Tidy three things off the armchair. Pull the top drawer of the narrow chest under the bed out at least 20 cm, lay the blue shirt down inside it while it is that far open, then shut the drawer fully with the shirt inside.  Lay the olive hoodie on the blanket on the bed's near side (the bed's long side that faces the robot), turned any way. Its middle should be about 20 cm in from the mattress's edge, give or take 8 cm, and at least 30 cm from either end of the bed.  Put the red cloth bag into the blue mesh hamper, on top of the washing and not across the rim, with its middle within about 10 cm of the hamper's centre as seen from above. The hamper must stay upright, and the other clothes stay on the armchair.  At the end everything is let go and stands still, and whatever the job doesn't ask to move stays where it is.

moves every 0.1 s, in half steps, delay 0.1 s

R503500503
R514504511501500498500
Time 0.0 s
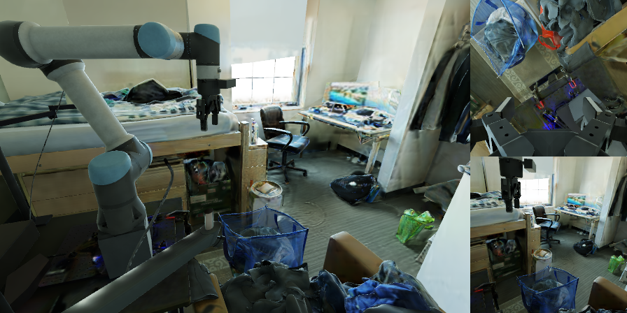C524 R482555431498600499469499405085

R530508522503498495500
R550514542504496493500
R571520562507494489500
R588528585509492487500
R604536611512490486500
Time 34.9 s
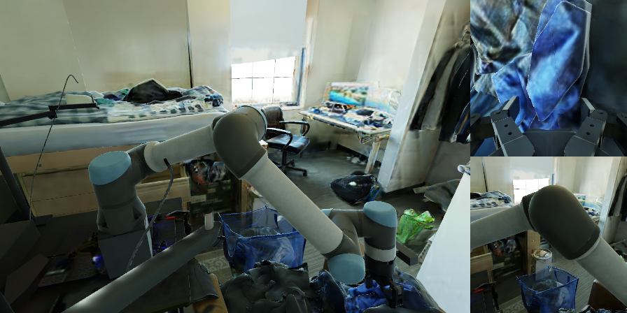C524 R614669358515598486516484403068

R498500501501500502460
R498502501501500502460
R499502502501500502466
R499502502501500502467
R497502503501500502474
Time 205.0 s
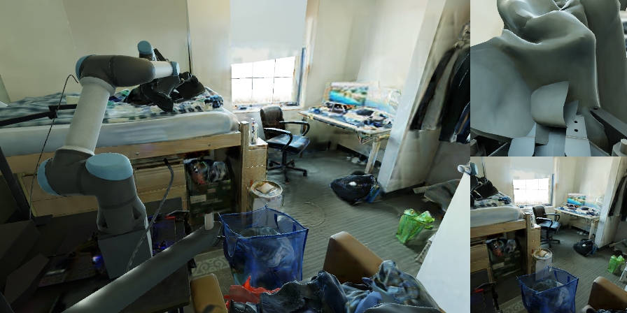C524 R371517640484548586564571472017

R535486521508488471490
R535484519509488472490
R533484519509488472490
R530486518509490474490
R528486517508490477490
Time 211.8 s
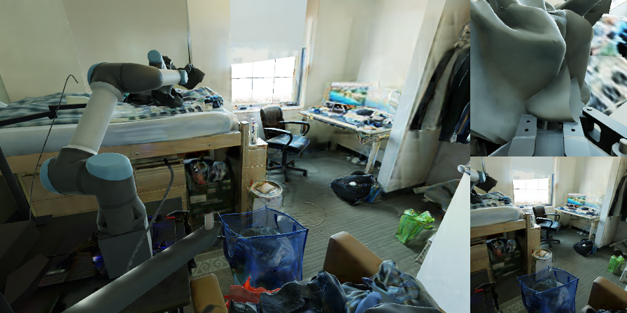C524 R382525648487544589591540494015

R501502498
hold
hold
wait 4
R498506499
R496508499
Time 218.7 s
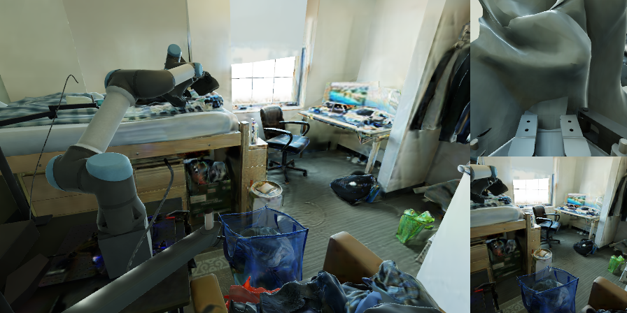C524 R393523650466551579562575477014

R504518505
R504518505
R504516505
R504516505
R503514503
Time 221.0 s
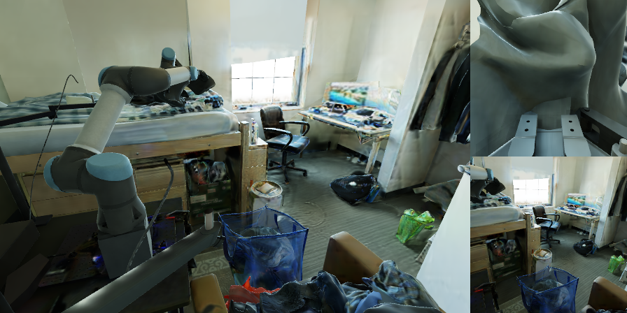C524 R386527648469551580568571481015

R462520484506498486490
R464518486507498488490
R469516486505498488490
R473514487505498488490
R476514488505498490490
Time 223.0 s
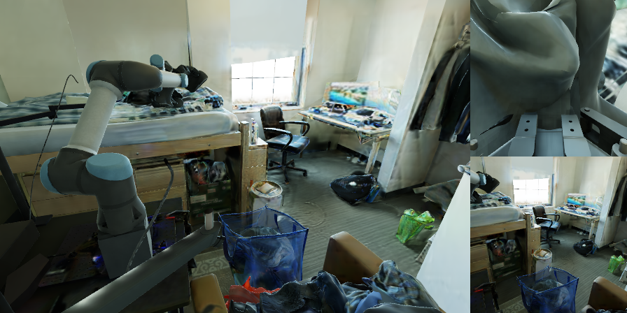C524 R375535643474550582579560489016

R493498496
R493498496503500497490
R493498496
R493498496503500497490
R493498496
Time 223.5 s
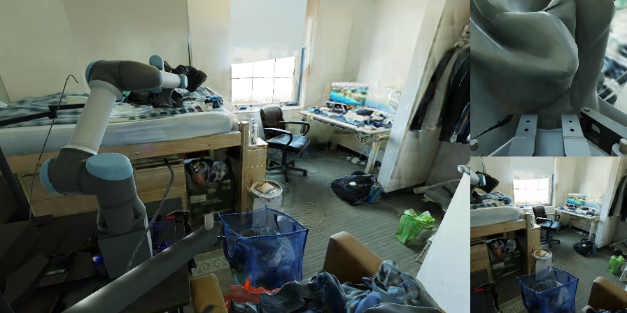C524 R374536643474550583580559489016

R494496495
R497494497
R497494497
R499492496
R499492498
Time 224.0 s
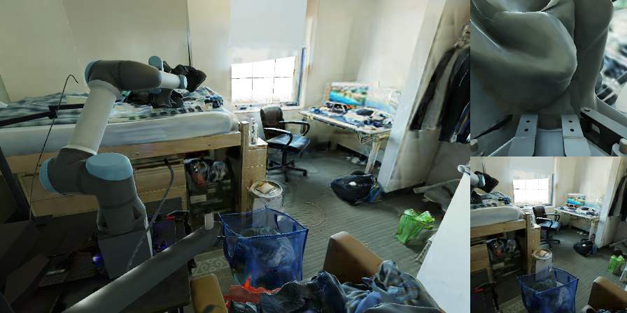C524 R373537643474550583580559490016

R499492498
R499492498
R498494499
R498494499
R498496501
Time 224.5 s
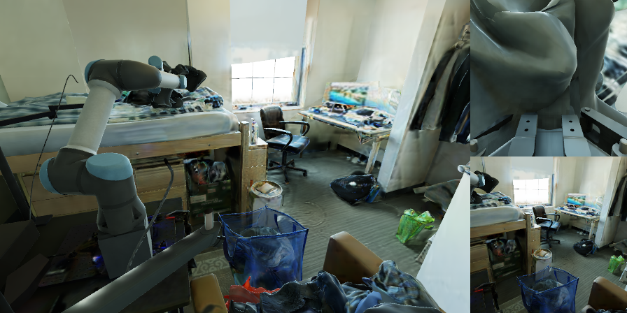C524 R373536643475549583581558490016

hold
hold
hold
hold
hold
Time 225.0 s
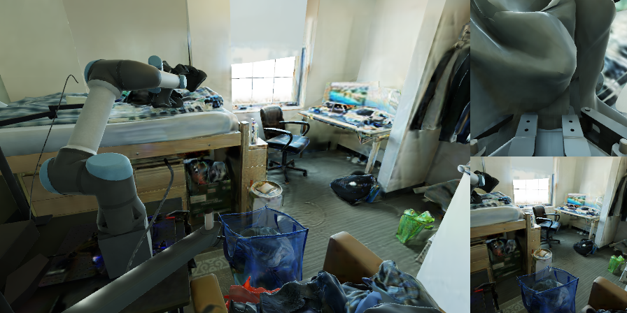C524 R373536642475549583581558490015

hold
hold
hold
hold
hold
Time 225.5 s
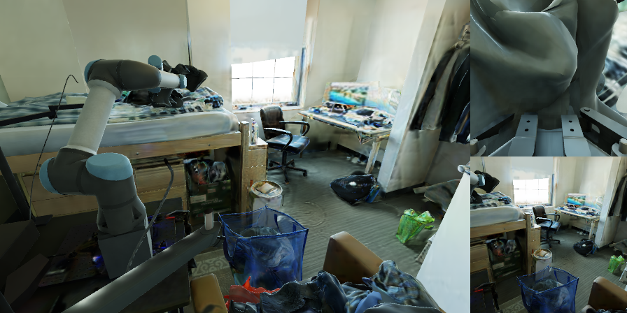C524 R373535643474549583581558490015

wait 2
R498508499501500498490
R495510497501498496490
R493512496503498495490
R491514497502498493490
R493512496503500495490
R493512496
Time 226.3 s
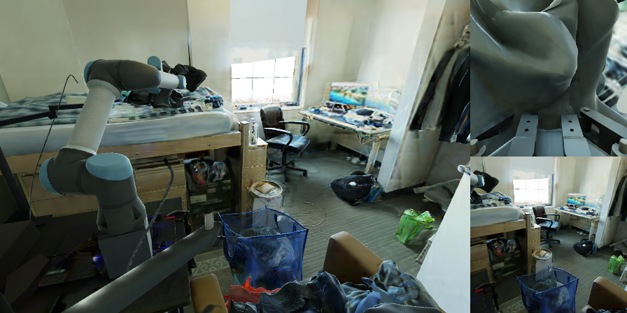C524 R372537642475549584582557492015

R494510495501500496490
R494508495
R496508495501500496490
R497506497
R499506496
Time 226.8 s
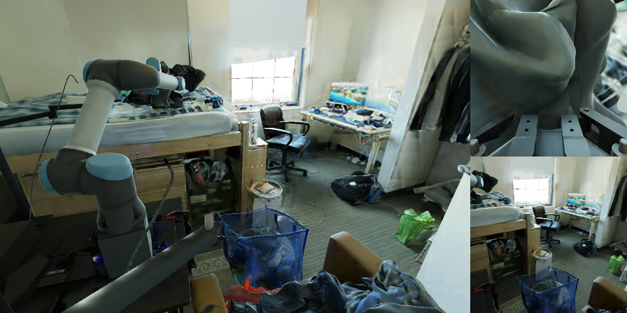C524 R370538642475549584583556492015

R499506496501500498490
R499506496
R499506496501500498490
R497506497
R497506497501500496490
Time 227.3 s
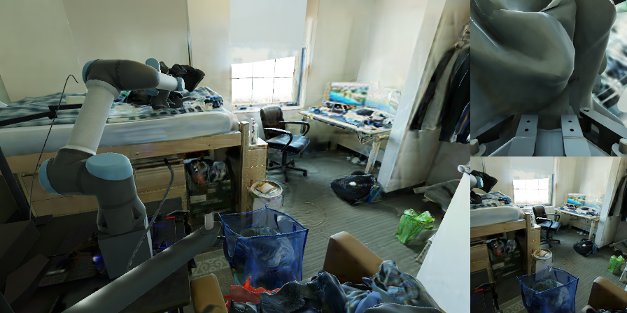C524 R370539642475548584583555493015

R496506495
R496508495
R499506496501500498490
R501506496
R501504498
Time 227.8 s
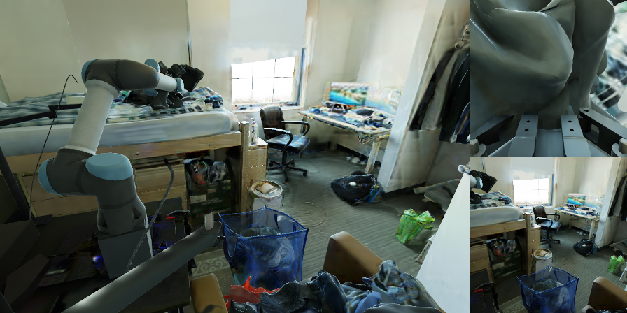C524 R369540641476548584584554494015

R503502497
R503502497
R503502497
hold
hold
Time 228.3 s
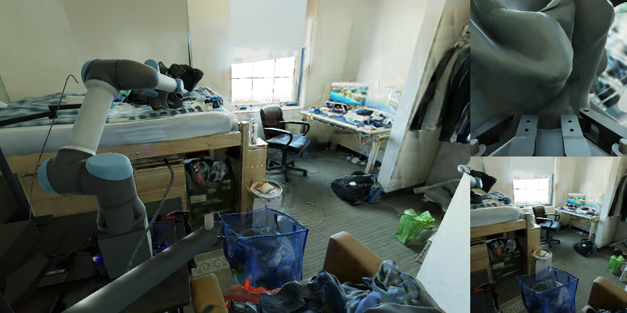C524 R369540641476548585584553494015

R499504498501500498490
R498506499
R495510497503500495490
R493510498
R491512498503500495490
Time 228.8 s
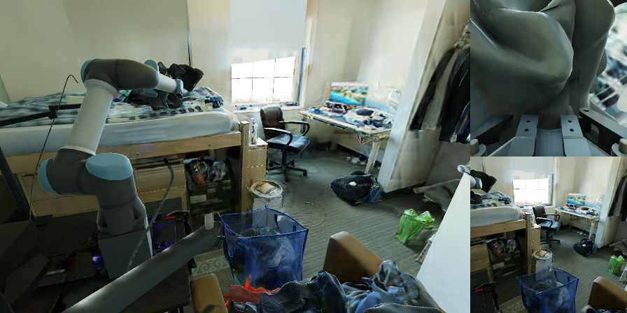C524 R368540640476547585585552494015

R491512498
R494510500501498496490
R494510500
R496510499501498496490
R496512499
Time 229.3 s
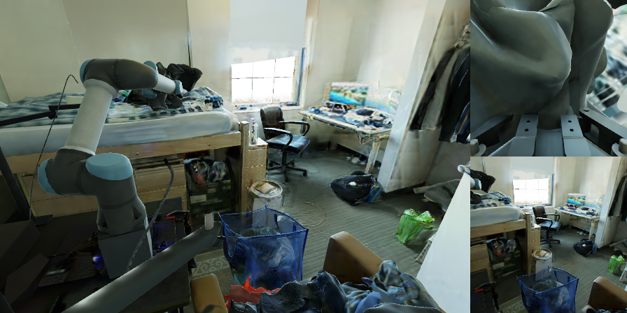C524 R367541640477547585586551495015

R494512500
R494512500
R496512499501500498490
R496512499
R496512499
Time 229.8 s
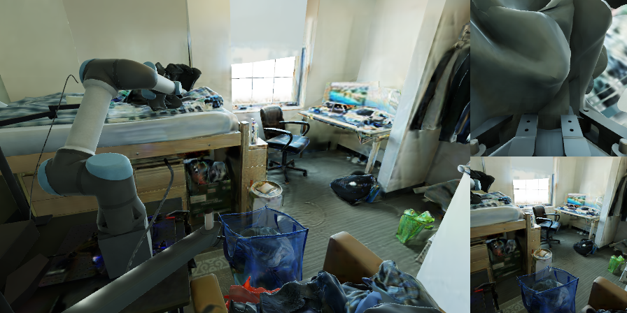C524 R367542640477547585587549496015

R496512499501500498490
R496512499
R496512499501500496490
R496512499
R496510501
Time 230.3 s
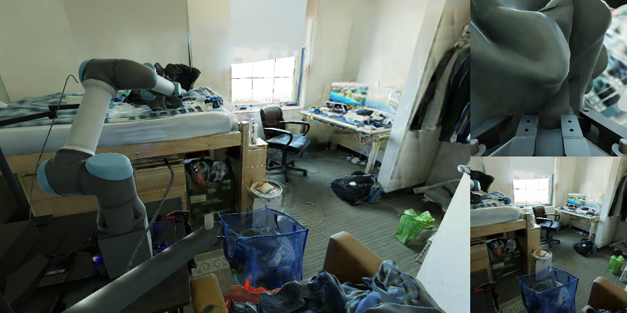C524 R366543639478546586587548497015

R498508501
R501506502
R501506502
R501506502
R501506502
R501506502
R501506502
R501506502
R501506502
R501506502
R501506502
R501506502
R499510502
R496514501
R496516499
R494518500
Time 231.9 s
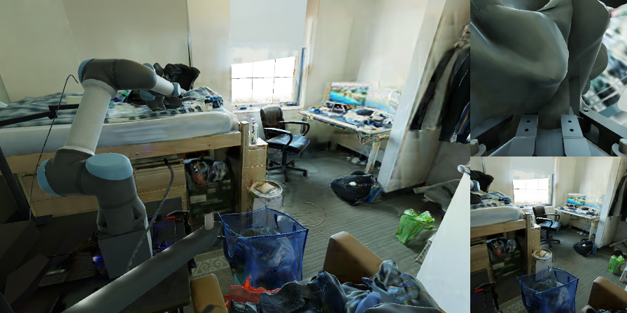C524 R365544639478546586588547497015

R494520500
R494520500
R494520500
R494520500
R494520500
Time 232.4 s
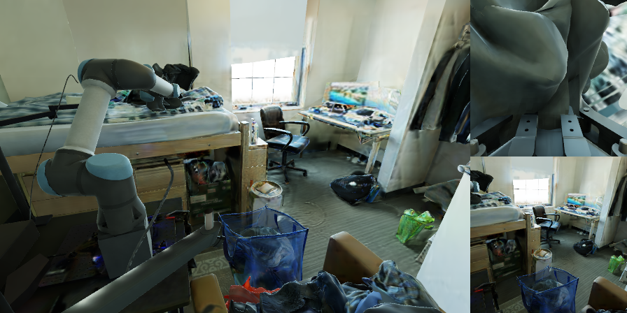C524 R364545639478546586588547497015

R494520502
R496520501
R496520501
R496520501
R496520501
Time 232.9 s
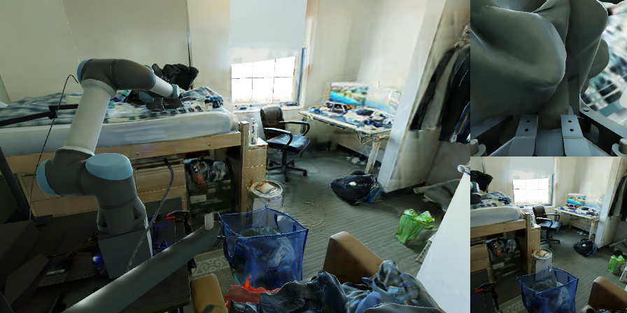C524 R364546638478546586588547497015

R494520502
R494522502
R494522502
R494522502
R496522501
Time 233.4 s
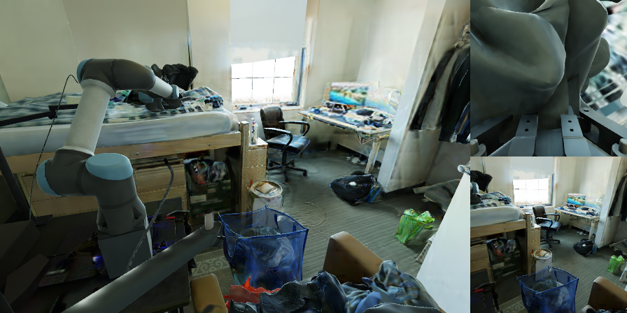C524 R363546638478546586588547497015

R497522503
R499520502
R499520502
R499518502
R499518504
